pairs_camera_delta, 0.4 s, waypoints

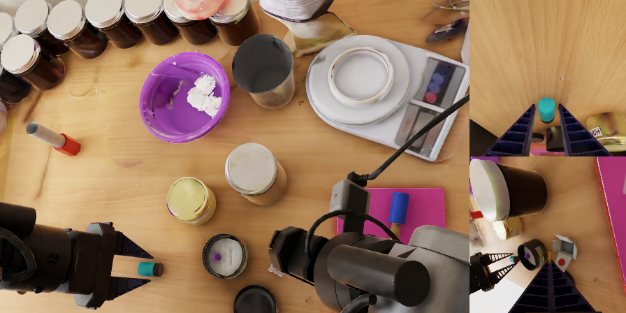R 67 135 678, -33 -2 94, 85 43 31, 3. L -144 180 780, 62 25 74, 8 -96 26, 35. Camera 740, -28 -27 -92

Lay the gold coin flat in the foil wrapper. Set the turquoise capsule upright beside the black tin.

R: position x=+2 y=+2 z=+9 grip=-3 | L: position x=-3 y=-3 z=-12 rotation rx=+0.2 ry=+0.0 rz=+0.2 grip=+2
